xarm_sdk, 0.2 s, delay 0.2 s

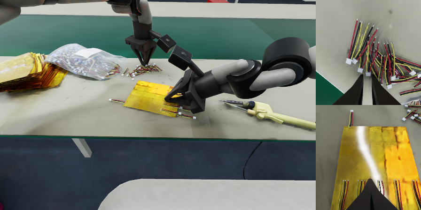R 366 27 14, 21 76 -62, 97 -26 0, 0. L 553 105 15, 1 0 -100, -82 58 -1, 11. Base. Camera 62 59 302, 70 0 -72, 1 -100 1
right.set_servo_cartesian([366.2, 27.4, 14.4, 179.5, -51.9, 75.3])
right.set_gripper_position(0)
left.set_servo_cartesian([553.4, 104.6, 15.3, -179.5, 0.1, -125.2])
left.set_gripper_position(103)
base.move(0.0, 0.0, 0.0)

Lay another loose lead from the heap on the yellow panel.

right.set_servo_cartesian([366.5, 27.2, 14.5, 179.5, -51.9, 75.3])
left.set_servo_cartesian([553.3, 104.0, 11.9, -179.5, 0.1, -125.2])
left.set_gripper_position(86)
base.move(-0.1, 0.0, 0.0)
